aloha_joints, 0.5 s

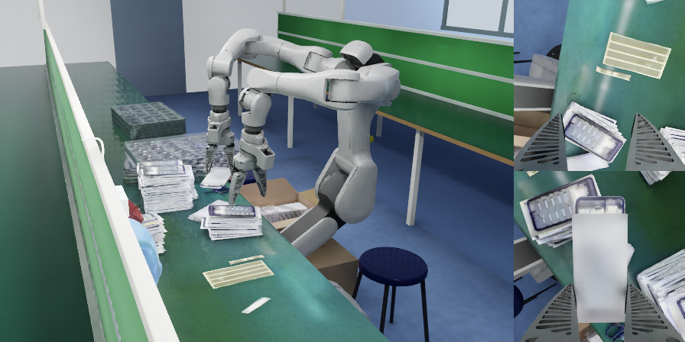R joints 28 -45 -115 -107 97 -78 5, 446 -185 175, 0 -1 -100, 86 -51 1, 88. L joints -17 48 98 -117 104 -78 21, 441 118 189, 4 -14 -99, 95 31 -1, 119. Camera 945 1632 867, -31 -89 -34, -94 33 0
[-0.295, 0.834, 1.706, -2.036, 1.811, -1.368, 0.366, 0.99, 0.482, -0.779, -2.001, -1.862, 1.691, -1.358, 0.092, 0.73]

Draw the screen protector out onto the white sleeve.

[-0.295, 0.834, 1.706, -2.036, 1.811, -1.368, 0.366, 0.99, 0.557, -0.499, -2.134, -1.815, 1.064, -1.016, 0.758, 0.39]
